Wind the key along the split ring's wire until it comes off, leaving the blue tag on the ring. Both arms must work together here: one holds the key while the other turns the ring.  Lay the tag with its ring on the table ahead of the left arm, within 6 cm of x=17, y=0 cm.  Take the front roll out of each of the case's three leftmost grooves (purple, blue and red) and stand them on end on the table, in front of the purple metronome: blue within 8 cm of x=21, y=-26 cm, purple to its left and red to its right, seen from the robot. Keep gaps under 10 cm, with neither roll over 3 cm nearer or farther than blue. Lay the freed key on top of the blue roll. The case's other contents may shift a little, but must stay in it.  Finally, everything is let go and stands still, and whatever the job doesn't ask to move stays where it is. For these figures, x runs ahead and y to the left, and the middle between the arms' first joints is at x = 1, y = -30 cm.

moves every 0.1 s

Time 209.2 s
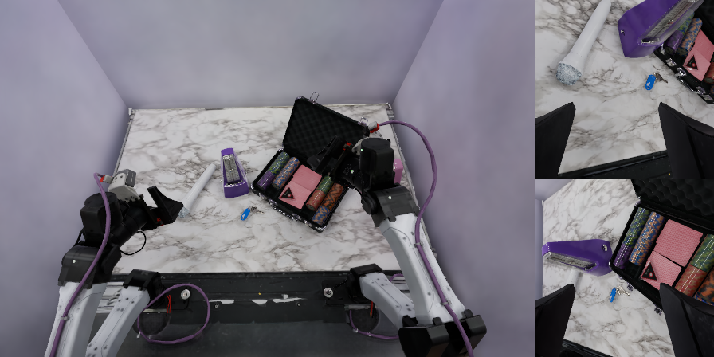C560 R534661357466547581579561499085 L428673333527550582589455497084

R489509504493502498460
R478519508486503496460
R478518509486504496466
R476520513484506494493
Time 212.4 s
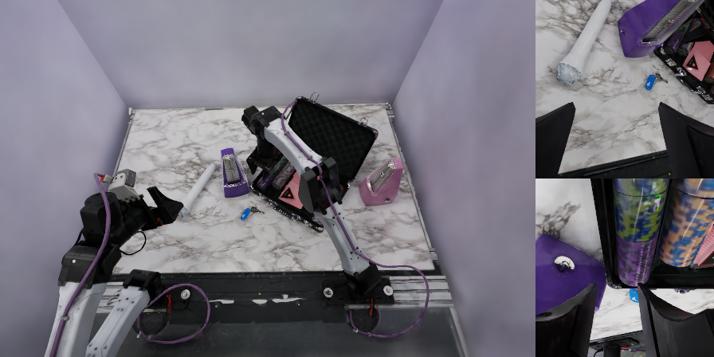C560 R489710377498600500583502444040 L428673333527550582589455497084

R506505494494500499500
R506503494495500499500
R506501494496500499500
R506502494496500498500
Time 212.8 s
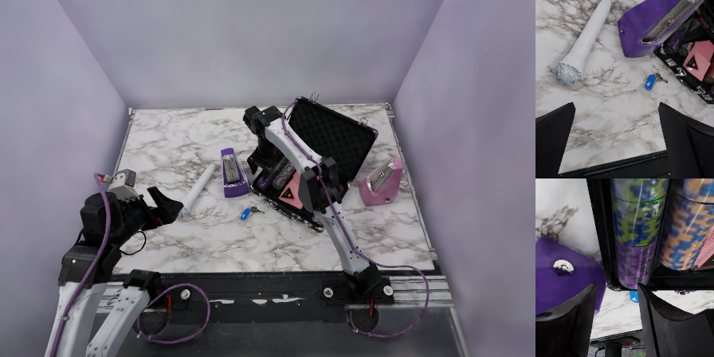C560 R489711377497600499583501444040 L428673333527550582589455497084

R505502492496499498500
R506502492496499497500
R506502492496499497500
R505502493496499497500
R504501495497499498500
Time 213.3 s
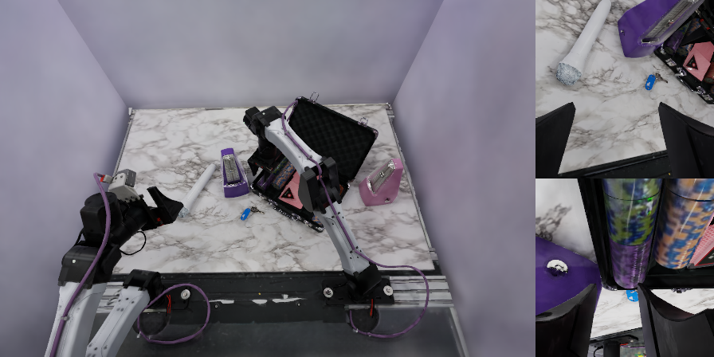C560 R490711376499600496583499444040 L428673333527550582589455497084

R502500498
R501498500
R499496502
R499496502
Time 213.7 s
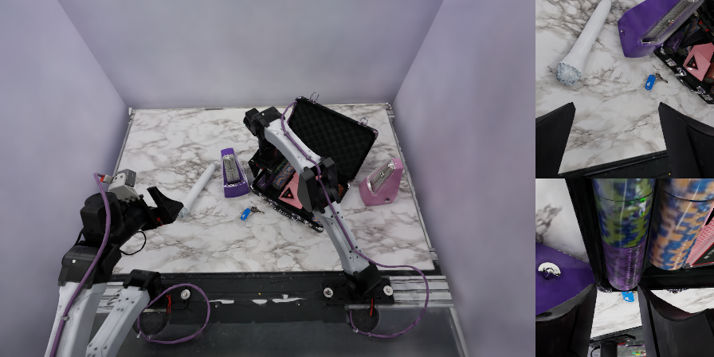C560 R491712375500600494583497445040 L428673333527550582589455497084

R499496502
R499497502
R499497502
R499497502
R499498501
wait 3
R505502498
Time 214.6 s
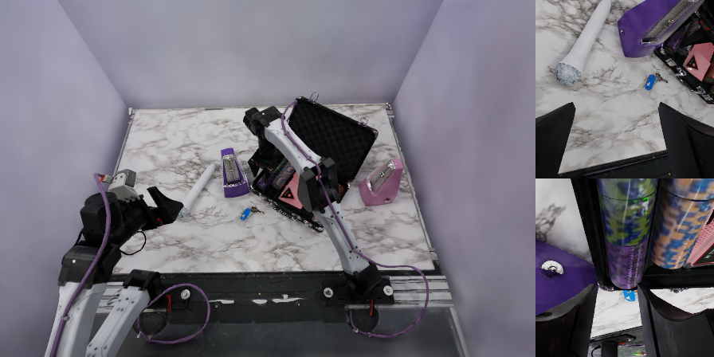C560 R491712375500600495583497445040 L428673333527550582589455497084

R511504497
R511508497
R506504503503500502500
R501500506505500503500
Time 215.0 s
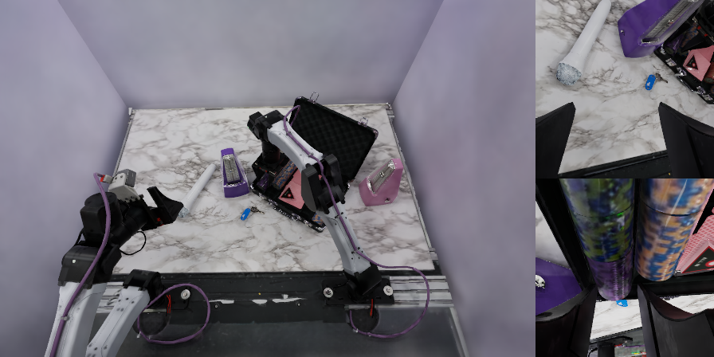C560 R494715374501600492583495444040 L428673333527550582589455497084

R500503504504500502500
R500505503503500501500
R501505502
R501506502
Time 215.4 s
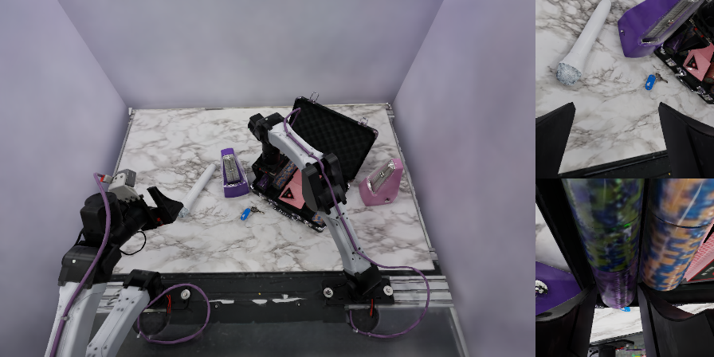C560 R493718374499600494583497444040 L428673333527550582589455497084

R502506501
R503504501
R503502500
R504501500
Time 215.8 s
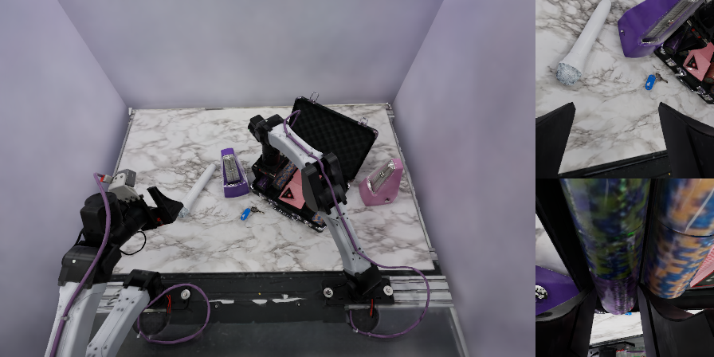C560 R493719374498600494583498444040 L428673333527550582589455497084

R504501500
R504501500
R504501500
R504501500
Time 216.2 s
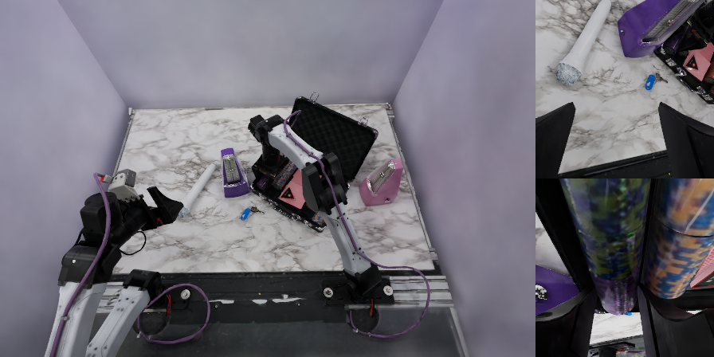C560 R493719374498600495583499444040 L428673333527550582589455497084

R504501500
R504501500
R504501500
R503501500
R503501500
R503501500
R503501501
R502501501
R502501501
R502501501
R502501501
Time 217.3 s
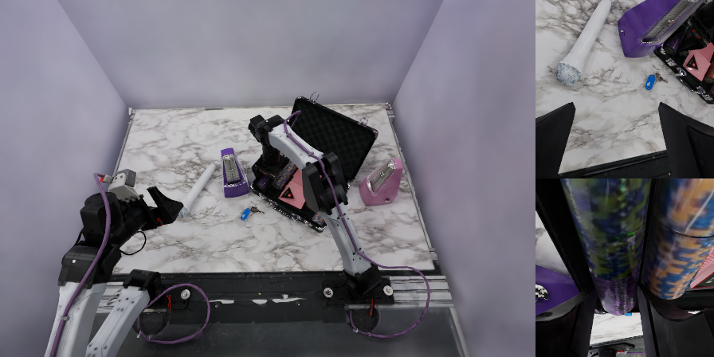C560 R493719375498600495583499444040 L428673333527550582589455497084

R502501501
hold
R502501500
R502501500500500499480
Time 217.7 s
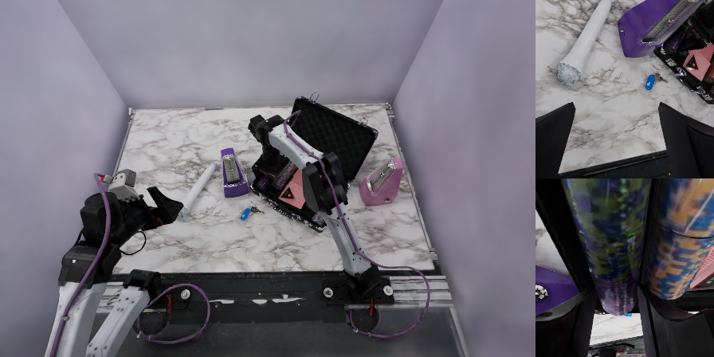C560 R493719375498600495583499444040 L428673333527550582589455497084

R502501500500500499480
R501501500500500499482
R501501500500500499482
R501501500500500499482
R502482498502500499490
R504463496503500498490
R504447492507499497490
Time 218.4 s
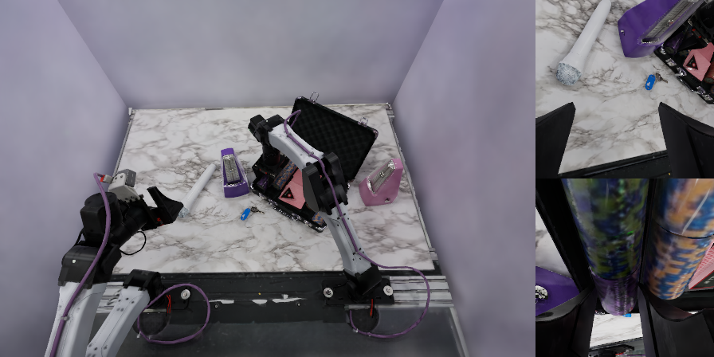C560 R494718375500600497583498444039 L428673333527550582589455497084

R503432487510498497490
R498436480514495499490
R493442477519493501490
R485458474521490504490
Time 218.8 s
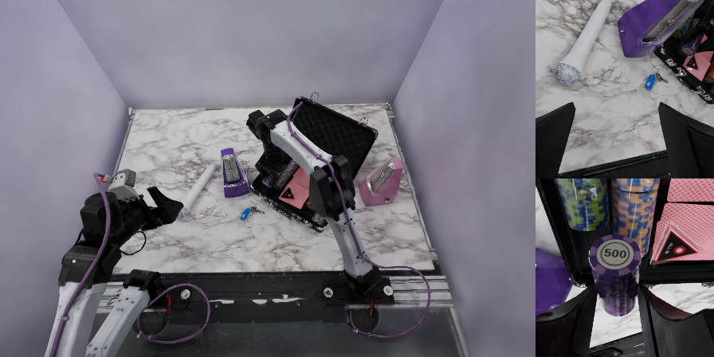C560 R500706369510599506585495447039 L428673333527550582589455497084

R474472475523488507490
R463483479525486510490
R458488483527484511490
R455487486529484512490
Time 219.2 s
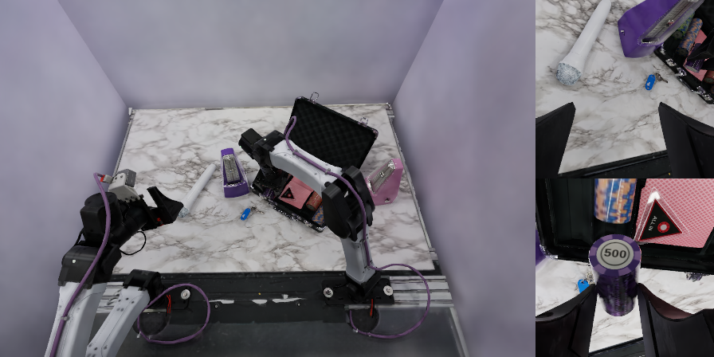C560 R498705358512596524591499459039 L428673333527550582589455497084

R453483490530483512490
R451481492531483513490
R449480493531483513490
R448481493530484513490
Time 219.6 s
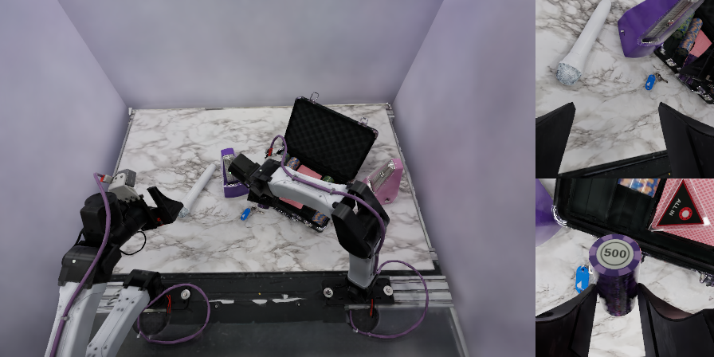C560 R493707350506588547597506476039 L428673333527550582589455497084

R447480494530484513490
R445479495530484514490
R444477494530483514490
R443475494530483514490
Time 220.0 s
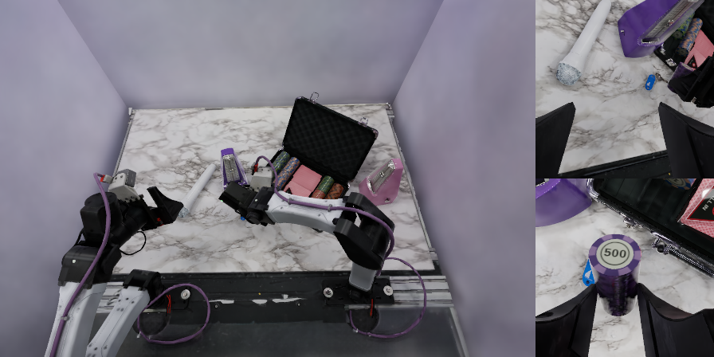C560 R486709345497576565600507495039 L428673333527550582589455497084

R441473494530483515490
R440472494530483516490
R439471494530483516490
R438469494530483516490
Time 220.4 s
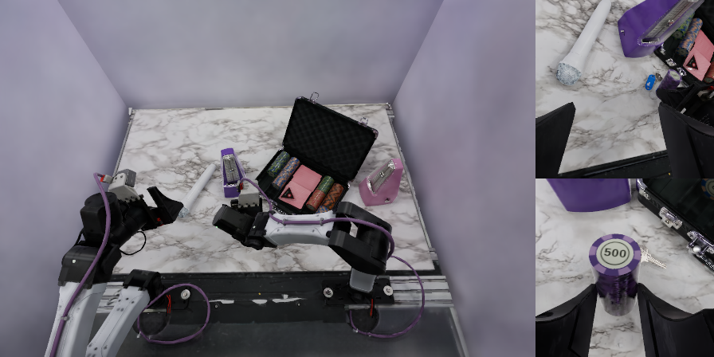C560 R478711341485560579599506515039 L428673333527550582589455497084

R436469493530483516490
R437472492528484516490
R439477491527484515490
R441477490526484514490
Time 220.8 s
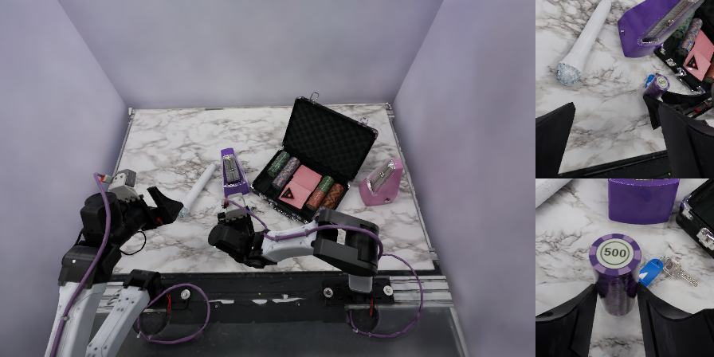C560 R468712338471541587595500531039 L428673333527550582589455497084

R441474489525483515490
R441473487524483516490
R442472485524482517490
R447478485521484518490
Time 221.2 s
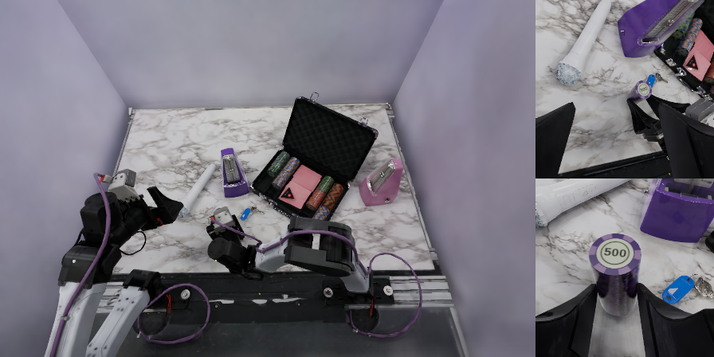C560 R458715336460525588590491543039 L428673333527550582589455497084

R454483485518485518490
R462478487513488518490
R467478489509489519490
R471482488505490517490
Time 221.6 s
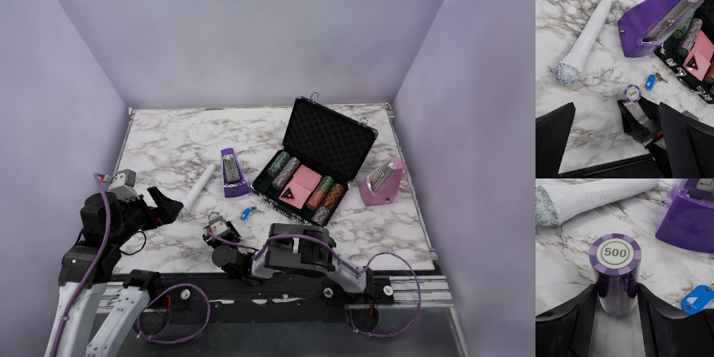C560 R454718336456514589588488546039 L428673333527550582589455497084

R472485488504490516490
R473488487502490515490
R474491487502490513490
R474494486501490512490
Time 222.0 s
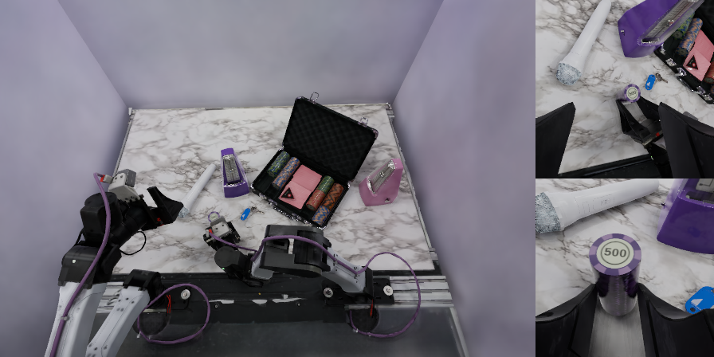C560 R454719336456510589589491545039 L428673333527550582589455497084

R475496486501490511490
R475498486501489510490
R475501485501489508490
R475502485500489507490
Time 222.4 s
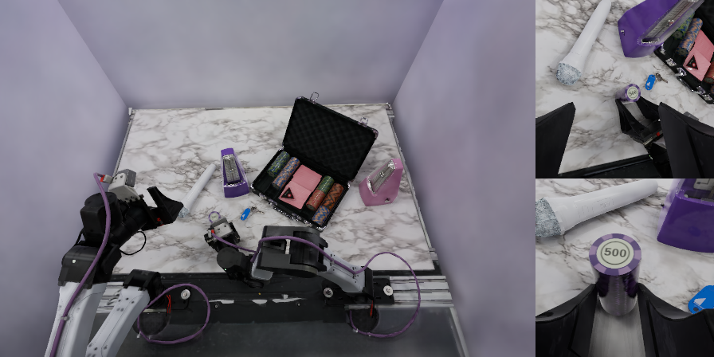C560 R454719337456508590590495544039 L428673333527550582589455497084

R475502485500488506490
R475502485500488505490
R475502484500488504490
R475502484500488504490
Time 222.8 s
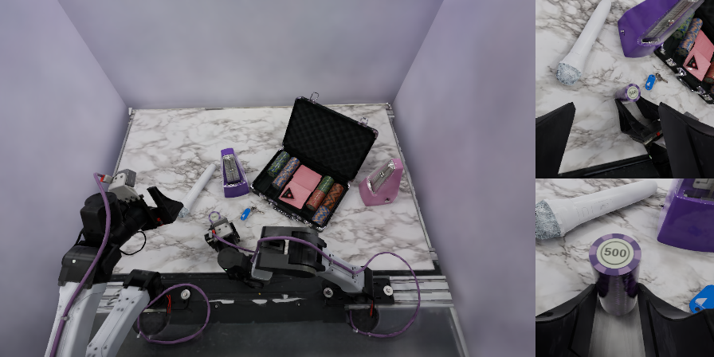C560 R453719337457507590590496544039 L428673333527550582589455497084

R476502484500488503490
R476502484500488503490
R478502485500488503490
R480502486499489502490
